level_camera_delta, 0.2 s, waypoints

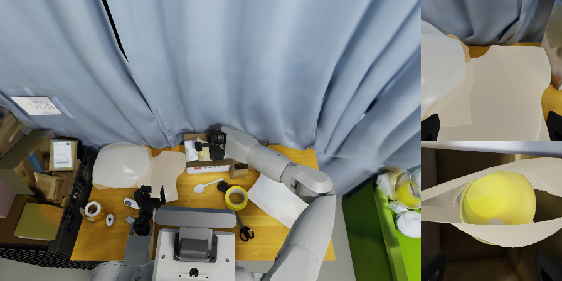R 21 1262 666, -20 96 17, -13 -20 97, 75. L -261 1256 466, 4 37 93, 100 -1 -4, 89. Camera 1398, 1 87 50, 100 -1 0

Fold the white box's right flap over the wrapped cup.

R501497502501500500501 L500500500
